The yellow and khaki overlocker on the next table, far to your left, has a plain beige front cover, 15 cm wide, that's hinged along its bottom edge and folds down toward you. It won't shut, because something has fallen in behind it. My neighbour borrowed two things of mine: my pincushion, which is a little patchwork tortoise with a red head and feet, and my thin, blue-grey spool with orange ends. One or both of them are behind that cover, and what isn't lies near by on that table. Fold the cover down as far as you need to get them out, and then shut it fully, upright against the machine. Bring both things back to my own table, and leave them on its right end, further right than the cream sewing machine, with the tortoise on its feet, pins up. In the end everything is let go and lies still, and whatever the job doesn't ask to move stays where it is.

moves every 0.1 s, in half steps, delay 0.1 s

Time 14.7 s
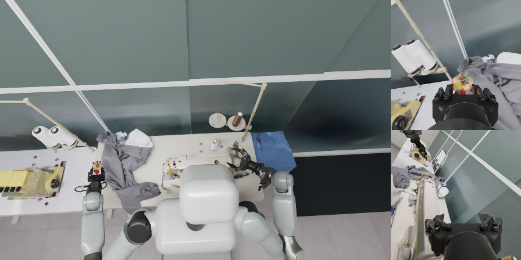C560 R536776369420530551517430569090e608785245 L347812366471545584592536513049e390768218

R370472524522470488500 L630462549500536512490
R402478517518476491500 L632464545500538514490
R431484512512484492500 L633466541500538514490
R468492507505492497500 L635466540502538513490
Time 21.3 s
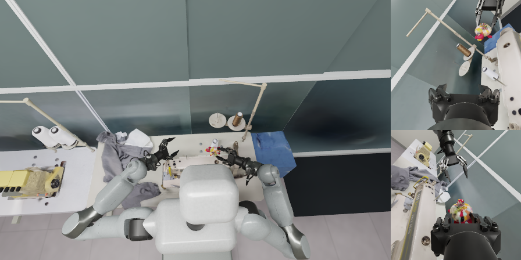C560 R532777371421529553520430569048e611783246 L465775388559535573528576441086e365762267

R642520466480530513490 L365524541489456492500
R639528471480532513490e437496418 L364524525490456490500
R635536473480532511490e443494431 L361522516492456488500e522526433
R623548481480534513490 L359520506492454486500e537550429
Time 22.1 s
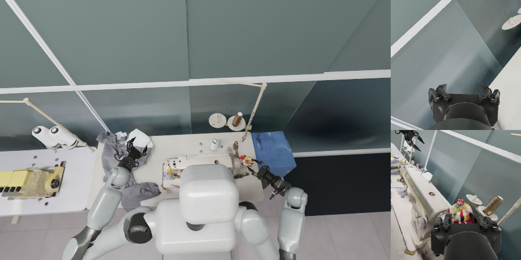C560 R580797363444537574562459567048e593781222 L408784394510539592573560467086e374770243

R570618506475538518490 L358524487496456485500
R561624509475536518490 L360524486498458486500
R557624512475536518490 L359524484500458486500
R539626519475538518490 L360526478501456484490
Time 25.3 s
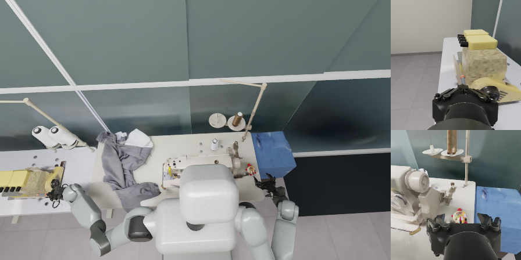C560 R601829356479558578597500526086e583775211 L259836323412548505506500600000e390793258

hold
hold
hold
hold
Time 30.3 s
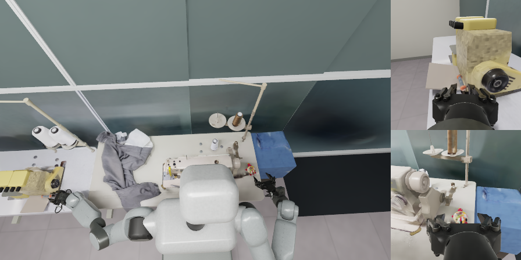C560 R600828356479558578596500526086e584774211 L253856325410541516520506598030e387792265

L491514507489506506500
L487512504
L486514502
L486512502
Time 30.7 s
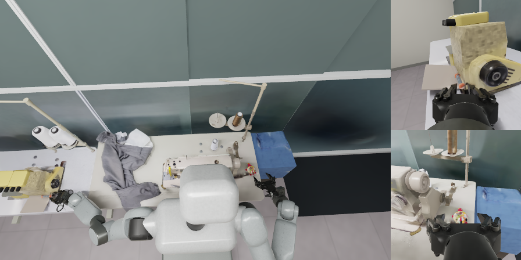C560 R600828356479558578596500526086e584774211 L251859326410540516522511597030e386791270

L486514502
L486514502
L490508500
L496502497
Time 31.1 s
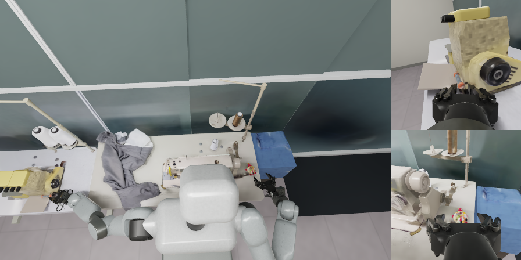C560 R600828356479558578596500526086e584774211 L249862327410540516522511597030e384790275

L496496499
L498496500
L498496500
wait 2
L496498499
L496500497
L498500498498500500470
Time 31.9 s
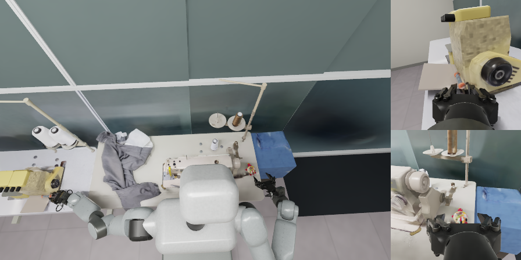C560 R600828356479558578596500526086e584774211 L248862327410540516522511597030e384789275

L500500500498500500470
L500500502500502500481
L500500502500500500481
L500500502500500500481
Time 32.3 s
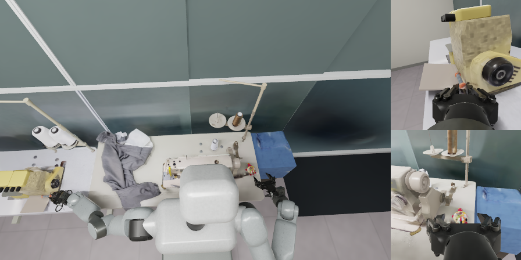C560 R600828356479558578596500526086e584774211 L248862326410540516522512597020e384789275

hold
hold
L509492493
L515486486
L523474484
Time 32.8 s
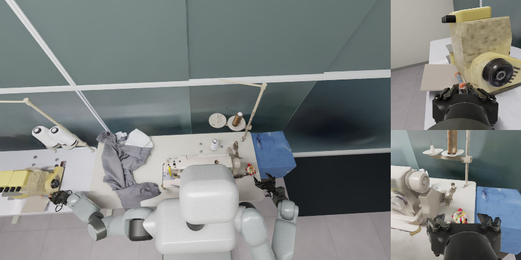C560 R600828356479558578596500526086e584774211 L249860325410540516522512597020e385790270

L529466483
L537450486504502501490
L547442488505504497490
L560436496510506492490
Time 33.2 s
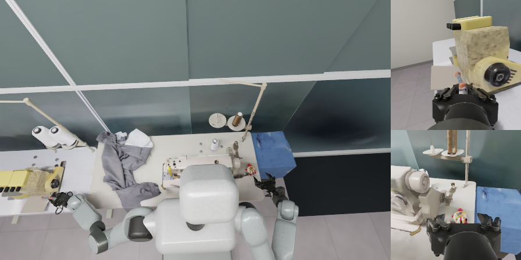C560 R600828356479558578596500526086e584774211 L257852321411542517523511597020e389792256

L566428505515508486490
L554440507512506490490
L536452504509504495490
L520480501505502497490
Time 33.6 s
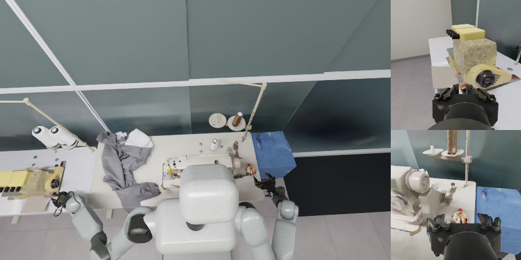C560 R600828356479558578596500526086e584774211 L268841322415547524528501596020e394792244

L505494495
L501502496
L501504494
L501504494
L501504496
hold
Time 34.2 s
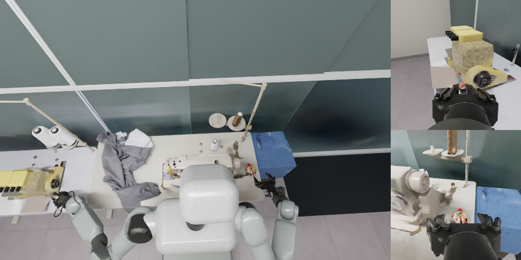C560 R600828356479558578596500526086e584774211 L268840322415547525528501596020e395792241

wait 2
R496476499504490499493 L518494513496508501490
R492452499511482496493 L533486530493516503490
R492416497520468491480 L561474559487530506490
R485390493526458490483 L580466577483540507490
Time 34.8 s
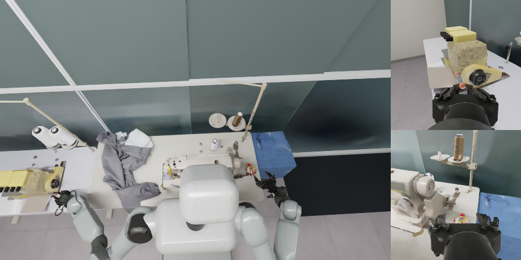C560 R597818356468551580591495540075e587772211 L275839327418548531538506592020e394790238

R482386497529456487473 L592456591482548511490
R471388501529454487481 L597452594481550513490
R450406508526458488482 L604456589482548511490
R431422512524462488490 L607456586481548513490
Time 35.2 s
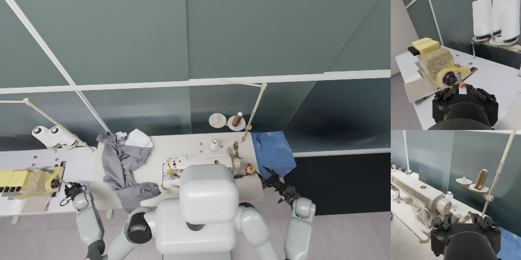C560 R590796356446539575573477564046e595769214 L294830345428547551565521573020e390782230

R397442519522464492495 L610456582483548515490
R378458523521466494500 L614460579483548513490
R362472525519468493500 L617462573485548514490e455430492
R357476526519470493500 L620460570485548516490e452426498
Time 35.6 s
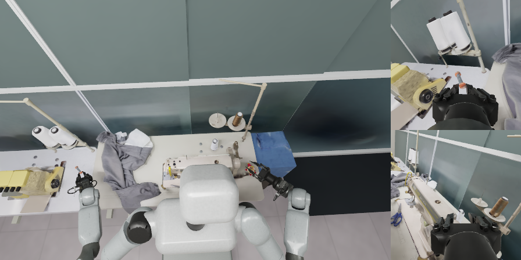C560 R567787360431532565555463575041e601772221 L317822361444548567582536544020e383770227

R353474525519468493500e528538562 L623464564485548518490
R354476523519468495500e536540575 L625464560489548518490
R353472525521468496500 L627464555491548519490
R352474523519468493500 L629464553491548519490
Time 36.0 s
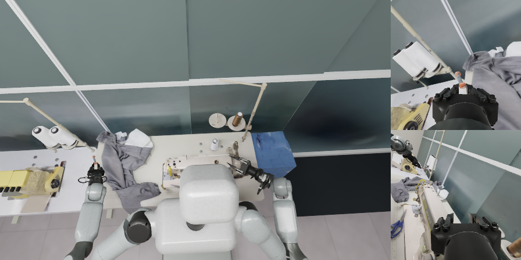C560 R538783365420527553536451579041e608778235 L342815373462548579586550510020e375758229

R358476522517468493500 L630462549491548519490
R365476519517470493500 L632462545493548519490
R400482515515478495500e528518606 L634464537494548521490
R429486510511484496500e510518581 L634466534496548522490
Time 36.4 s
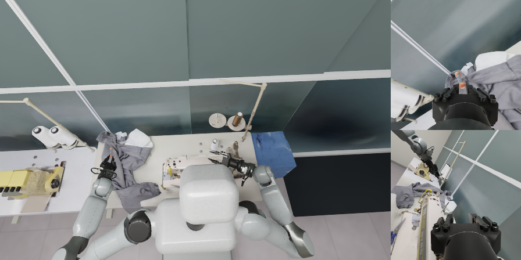C560 R512779369412525540519440578041e617781255 L368807382484549585576562479020e369748234

R466492508504492499500 L635466530499548520490
R491496507 L636466526499548520490
R501502504 L639468518499548520490
L639466516501550520490
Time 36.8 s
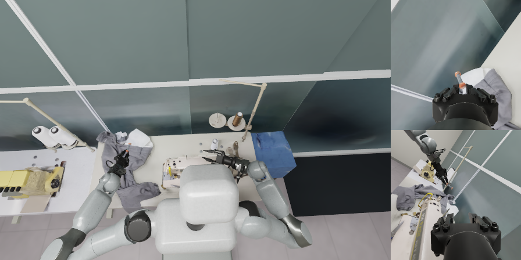C560 R508778370411525538516439577041e618782263 L395801388506550587554572455020e364741242

L638468512502550523490
L637468508504550523490
L640470502504552521490
L638470500506552521490
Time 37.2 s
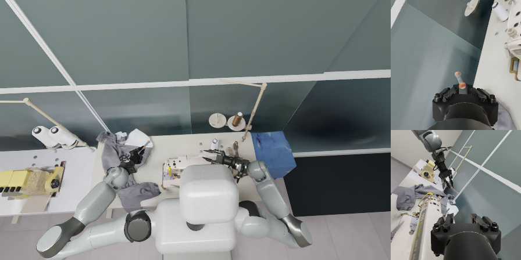C560 R508778370411525538516439577041e618782263 L424794389529551581522579443020e360735255

L635470495509552520490
L636470489511554520490
L633470483513554520490
L632468476513554520490
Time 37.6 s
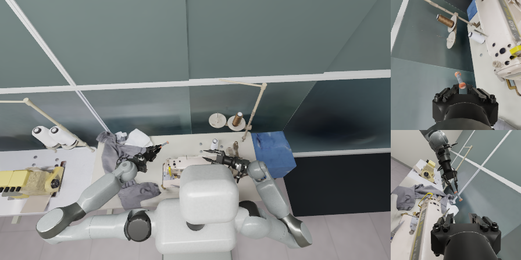C560 R508778370411525538516439577041e618782263 L452788387551551569488584447020e358727271

L627468467515554519490
L627468461517554517490
L617472459515550517490
L611470458516548515490
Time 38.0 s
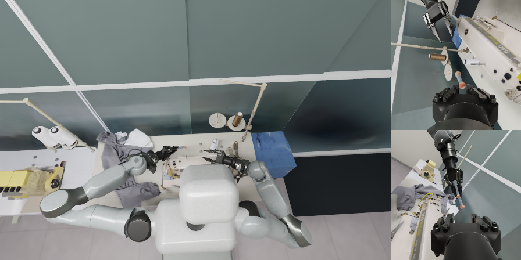C560 R508778370411525538516439577041e618782263 L478782380568552552460585467020e360719288

L580478469512536510490
L556486479507526507490
L526494490503512505490
L506496501
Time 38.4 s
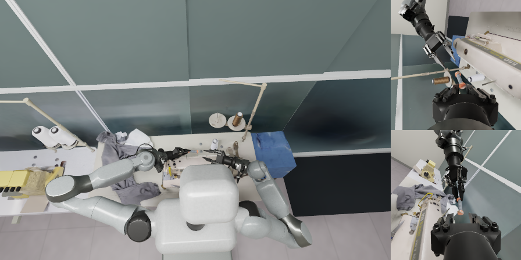C560 R508778370411525538516439577041e618782263 L490779375574553541450584481020e363713298

hold
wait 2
R484504507
R469508515
R460508517
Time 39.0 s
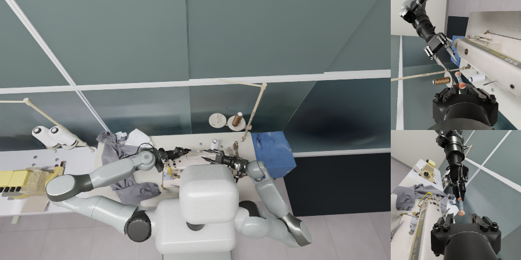C560 R505779371411525538516439578041e617783265 L490779375574553542450584481020e363712299

R460506517
R463504516
R465504516
R480502511500500500460e478524519
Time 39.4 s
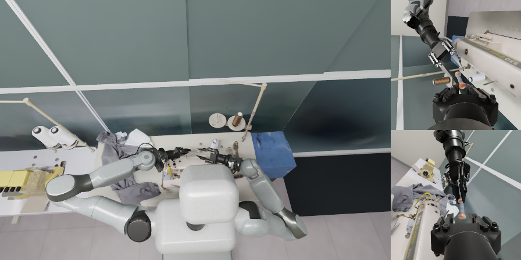C560 R498781374411525538515439578041e616787272 L490779375574553542450584481020e363712299

R493498503500500500460e485516505
R500496502502500500473
R500496502500500500484
R500496502500500500484
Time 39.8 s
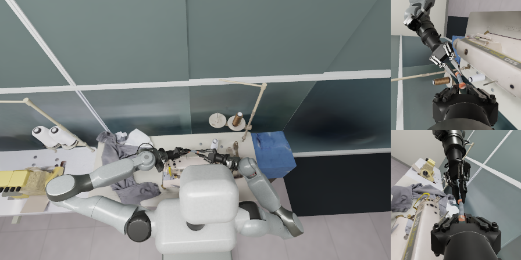C560 R497782375411526537515439578017e614789273 L490779375574553542450584481019e363712299

R500498500500500500484
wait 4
L500500498500500500521
L500500500500500500522
L500500500500500500518
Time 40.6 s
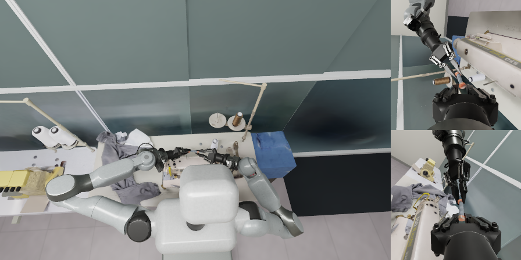C560 R497781375411526537515439578017e614789274 L490779375574553542450584481035e363712299

L500500500500500500505
hold
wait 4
L484488489
L467474480
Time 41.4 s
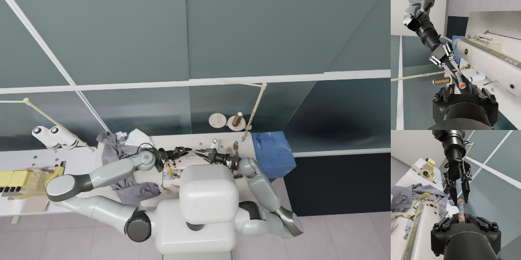C560 R497781375411526537515439578017e614789272 L489778374574554541449584481040e362714294

R523502496498504502490 L434474493497488495500
R548504492496508501490e499494449 L410484505493476491500
R588512483490514500490e503480411 L393508530490460486500
R616512478487518504490 L388526548487448483500
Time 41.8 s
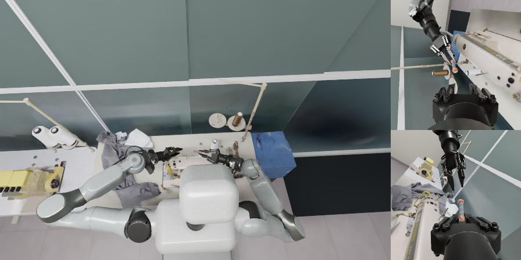C560 R506781373413526541520442579017e614786263 L472776375569552551458586470040e358723277

R636518475484522501490 L382538548485444481500
R645522472482524501490 L379538544485446481500
R649520473484524501490 L378538534487446480500
R650522475483526503490 L376534525489446480500
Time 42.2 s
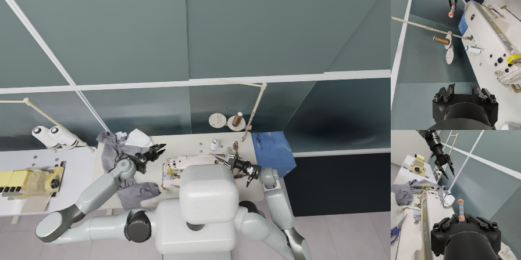C560 R534783368419530550532451581017e611780242 L447783385551549570487585450040e359733260

R649524473481526503490 L377536509490446478500
R645526470481526503490 L376532503492446478500
R636538467481528503490e458484438 L375534493492446476500
R627552461481530503490 L374534490496446477500
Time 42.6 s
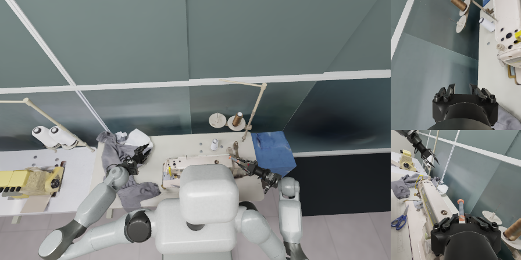C560 R562788362427535559547462580017e603776227 L421789386528548583522581446040e363742245

R612570452479530502490 L371538486496448477500
R603582447477530504490 L371538484498450477500
R588598438475532504490e452466439 L365538481500448478500
R579608433475534504490e446466440 L366538477502448478500
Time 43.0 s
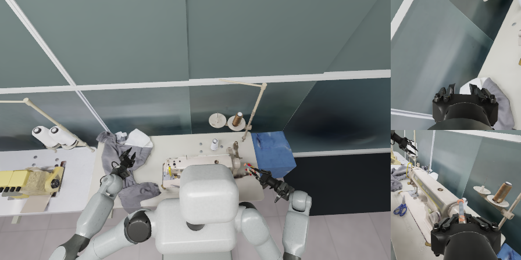C560 R583803352441543568565475572017e594773216 L394797383504546589553574459040e371751232

R569618429475534506490 L367538473504450478500
R564620434475534506490 L367540469504452478500
R546626457475534506490 L366542463506450479488e552562468
R528632479475534506490 L369542459508450479488e555568473
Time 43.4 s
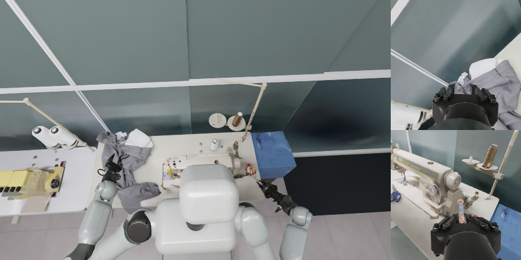C560 R597828341457555572581489557017e585770209 L366804377479544587574565485036e379760225

R504628503477530506490 L374542452510452479479
R490622521481528507490 L375540448509452481485
R484588522489518506490e501528518 L376544442511452482482
R485562514493510505490e512514514 L378544440513452482489
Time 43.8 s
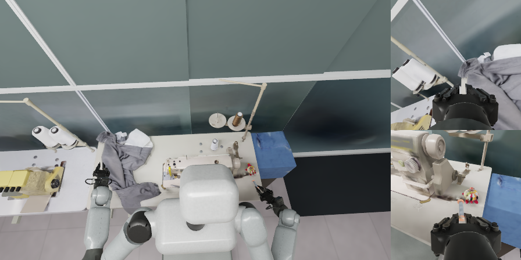C560 R597851343469563571591499541017e581775211 L341812366456542579582554517011e390773221

R495546505 L382548433513452482489
R495538503 L384544429515452482500
R498522502 L388546422517452485500
R498508502 L390546418517452487500e539546519
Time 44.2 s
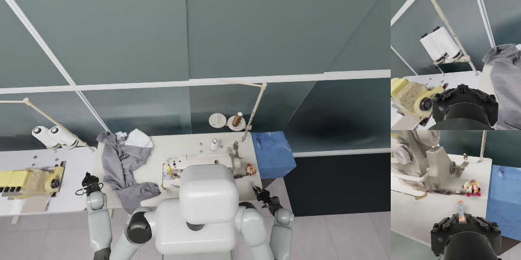C560 R597859343470564570592501539017e582777212 L317821352436541565577540550000e400785223

R500500502500498498524e518486499 L395548415519452487500e535542522
R500500502500498498524e523484498 L398546411519454487500
R496502497500498500520 L403552406519454487500
R498500500500500500506 L405550402520452491500
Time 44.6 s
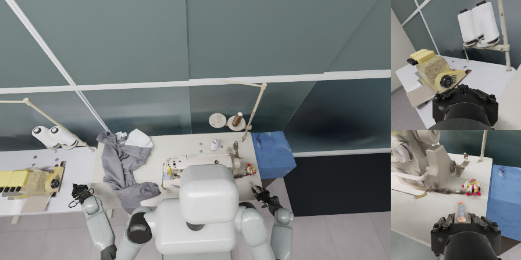C560 R597858344470564570592500540039e584776212 L296830334421539546558525577000e408794229

L412554397522452492500
L417556394522452492500
R506482489e514474488 L417554392521452494500
R510462477e512458478 L421556393521452494500
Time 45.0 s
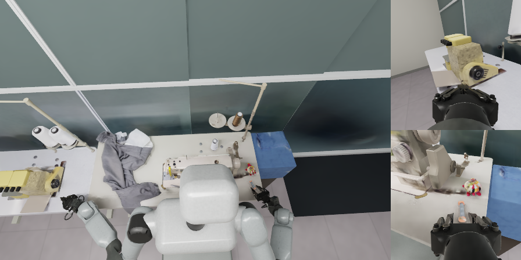C560 R596857343469564571592501539040e584773211 L278839314410537524529509595000e412801239

R519436463 L428572423515464495500
R520416455 L435588454511478496500
R521402449 L453576480505490497500
R521396447 L471564489
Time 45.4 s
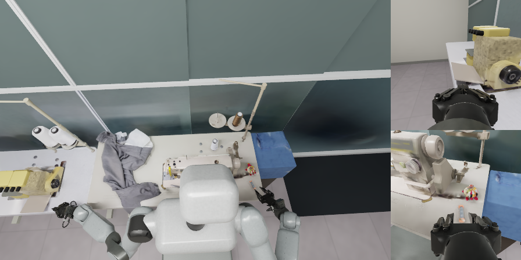C560 R599841335469564570592501540040e584763205 L265853303408537510511500599000e409804249

R517418458 L488536498
R513446470e496442477 L496516497
R507474483e504462489 L500502500
R506494491
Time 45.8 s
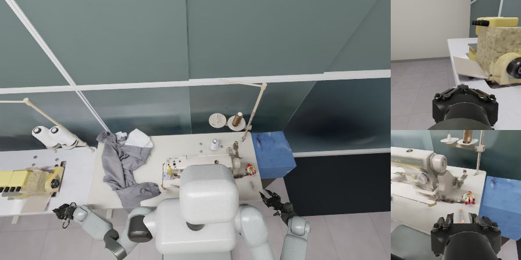C560 R602829329470564570592500539040e581753200 L263857302408538510511500599000e406803253

R502498500
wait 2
L480510497
L459522491
L447524489500500502500
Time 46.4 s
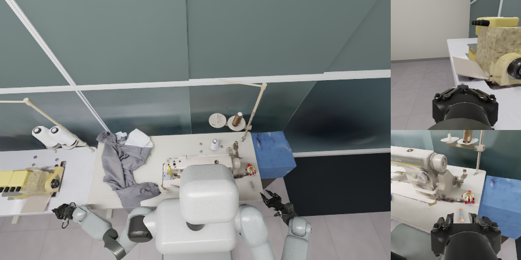C560 R602829329470564570592500539040e582752199 L259858303408537511511500599000e403802255

L449524489
L455520492
L454510496
L466482510498506498500
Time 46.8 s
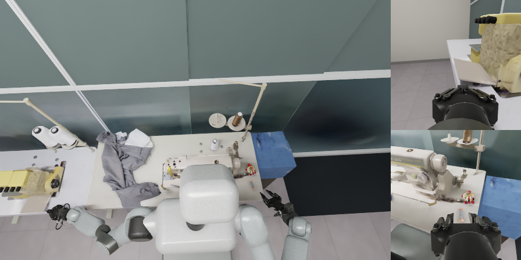C560 R602829329470564570592500540040e582752199 L249860302407536511512500599000e394797260

L478456521499512496500
L484434532499516496500
L480418543500516500500
L482420556502516500500
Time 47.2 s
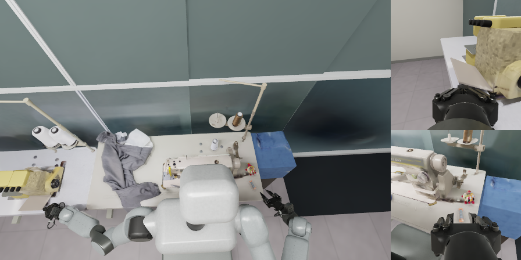C560 R602829329470564570592500540040e582752199 L246852307411541519522501598000e390794259

L489434561502514498500
L493450562500514500500
L495462564500514500500
L496478548500508498500
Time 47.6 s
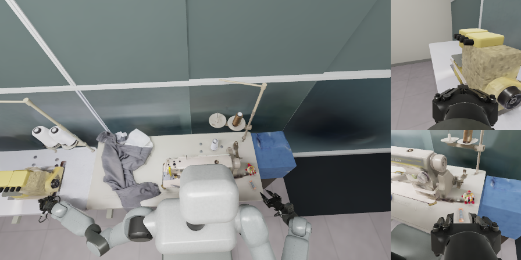C560 R602829329470564570592500540040e582752199 L245842320414542528531501595000e386791260

L496488534
L499498526500502498500
L500500524500504498500
L498500524
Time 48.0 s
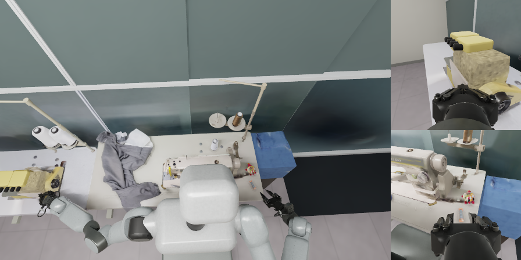C560 R602829329470564570592500540040e582752199 L244840326415543530534500594000e384790263

L498500524500502500500
L499500516
L502498513
L504496513
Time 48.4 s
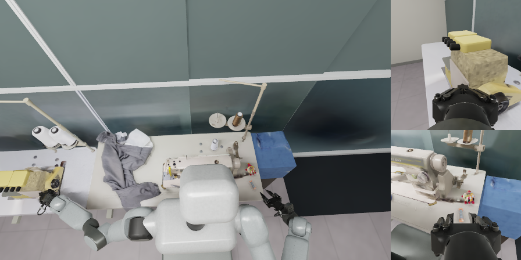C560 R602829329470564570592500540040e582752199 L243841327415543529533501594000e384790263

L504496513
L502496513
L502494514
L504496513
L504496513
L502494513
L502494513
L504496513
L504496513
L502496513
L524492504500504500514
L547490496500504500506
L571482488502500500511
L585476480502496498508
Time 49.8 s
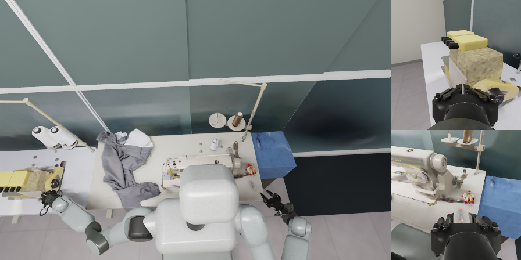C560 R602829329470564570592500540040e582752199 L252840326415544530534501594006e390793258

L595456478501490496539
L601438481499486496535
L576438495500490498536
L551456497500494500520
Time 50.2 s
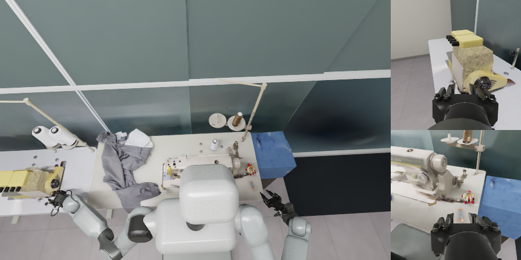C560 R602829329470564570592500540040e582752199 L271832322415548523527501596049e402800250

L523480494500496500510e511500484
L509496495e498496486
L499500492
L499500494
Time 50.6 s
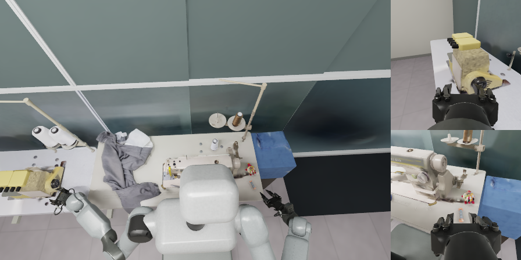C560 R602829329470564570592500540040e582752199 L274829322415548522525500597059e405801248

L497502493
L497502493
L499502496
L499502496
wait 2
